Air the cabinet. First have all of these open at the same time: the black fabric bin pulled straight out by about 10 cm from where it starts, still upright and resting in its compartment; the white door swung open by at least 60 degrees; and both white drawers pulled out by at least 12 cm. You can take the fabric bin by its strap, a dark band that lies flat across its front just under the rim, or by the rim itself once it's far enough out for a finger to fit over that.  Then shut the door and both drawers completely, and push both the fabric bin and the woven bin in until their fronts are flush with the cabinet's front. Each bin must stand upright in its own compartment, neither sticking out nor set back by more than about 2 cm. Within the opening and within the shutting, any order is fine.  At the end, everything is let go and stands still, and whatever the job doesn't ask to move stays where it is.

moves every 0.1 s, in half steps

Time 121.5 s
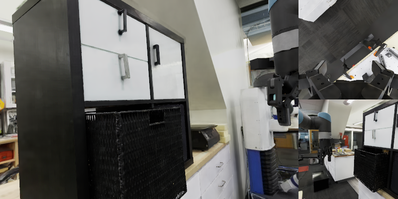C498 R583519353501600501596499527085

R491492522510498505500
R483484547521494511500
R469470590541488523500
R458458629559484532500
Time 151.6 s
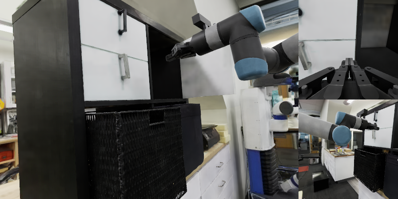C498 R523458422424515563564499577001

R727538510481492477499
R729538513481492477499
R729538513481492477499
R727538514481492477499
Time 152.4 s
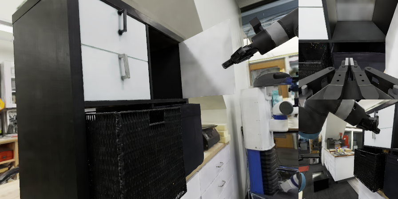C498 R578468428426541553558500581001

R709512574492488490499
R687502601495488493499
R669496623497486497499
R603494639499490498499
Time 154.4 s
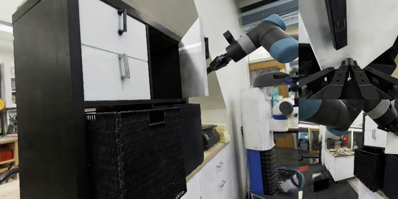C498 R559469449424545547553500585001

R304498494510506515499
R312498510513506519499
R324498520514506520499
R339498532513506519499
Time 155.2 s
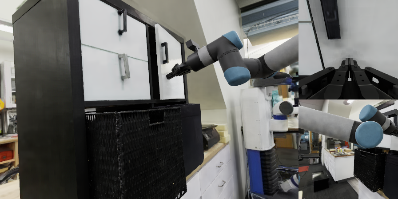C498 R520470455421530554556500583001

R429496533507502508499
R455496521504502505499
R474496512
R488496507
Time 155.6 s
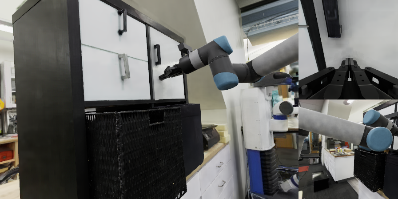C498 R513470459421527555557500582001

R494496502
R496496501
R498496501
R500496500
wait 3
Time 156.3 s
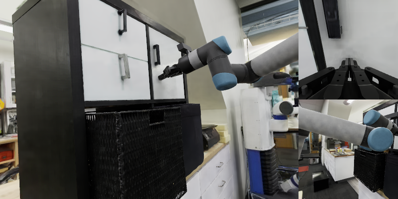C498 R513470459421526555557500582001

hold
R524508495500502500499
R547520493499504498499
R593540487497510497499
R632556481497514497499
R662572476496518495499
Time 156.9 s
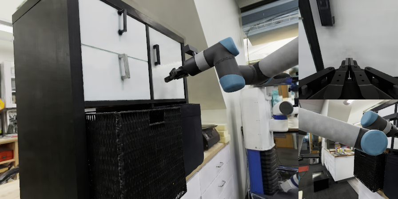C498 R522474458423527558560500580001

R683584475496520495499
R675612484495520493499
R662636493495520493499
R624666512496520495499
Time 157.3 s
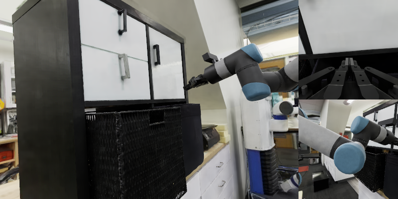C498 R543487457429530564567500574001

R591686528496518495499
R561702539496516495499
R542712550496516495499
R516690556496514495499
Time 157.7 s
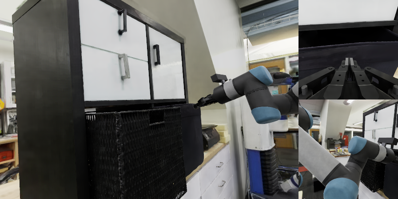C498 R551509461435532568572500569001

R494666560497512497499
R476620556497508497499
R463580550497506499499
R455548545
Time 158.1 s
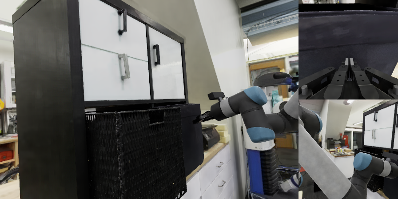C498 R549525468438534571575500566001

R451526540
R439514544
R429510550
R418508556
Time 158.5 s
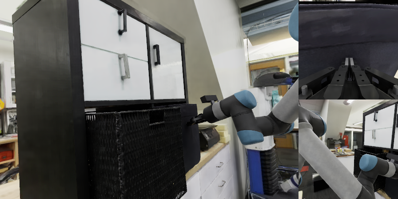C498 R542527473438534571576500565001

R410506561
R415506559
R420506555
R442506539
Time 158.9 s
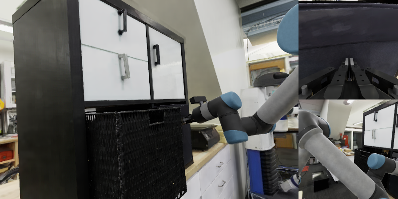C498 R532527480438534571576500565001

R462506525
R478506515
R489506506
R494506502
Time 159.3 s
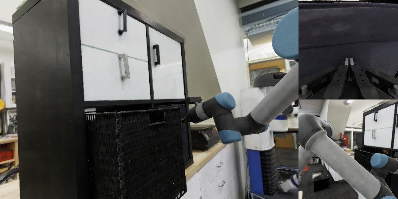C498 R529527483438534571576500565001

R496504501
hold
hold
hold
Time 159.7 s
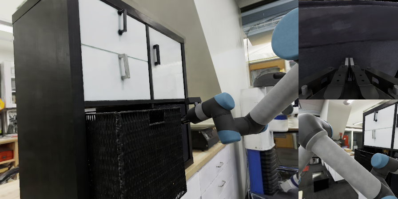C498 R528528483438534571576500566001

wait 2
R517500477
R532500454
R560496409503500501499
R585492373
R604490342503498503499
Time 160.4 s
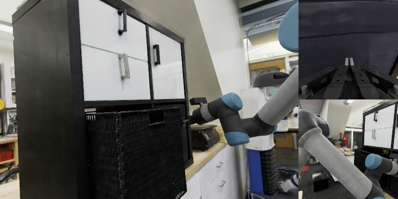C498 R534529474439534571576500565001

R617488320504498505499
R608490302504496505499
R595490290506496504499
R555492279505492502499
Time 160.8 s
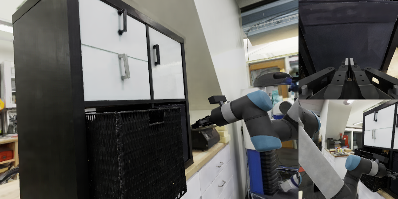C498 R547528452437533571575501566001

R518494273505488502499
R470496276503484501499
R432498282503480501499
R402498289503478501499
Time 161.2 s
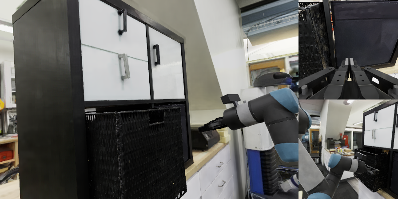C498 R545528425433532567571500570001

R386500295503476501499
R376500298503476501499
R372500300501476502499
R368500323501478502499
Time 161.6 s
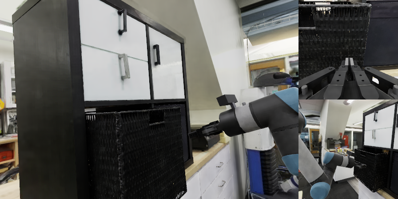C498 R530529401427531560564500577001

R366498345500480500499
R379498398500486500499
R391498447500490500499
R412498486500494500499
